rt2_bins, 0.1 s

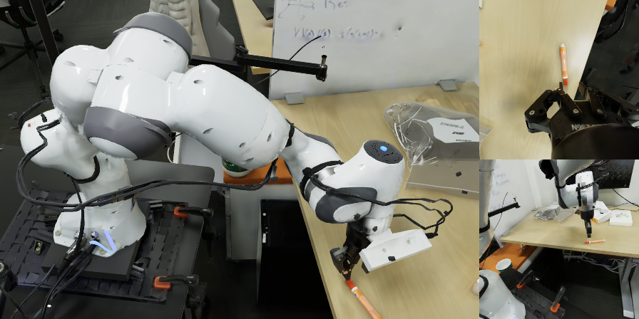R -92 -572 80, -9 -3 -100, -48 88 1, 45. Camera -683 -379 1001, 70 8 -71, 11 -99 0

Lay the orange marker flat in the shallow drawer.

0 124 126 128 129 128 130 124
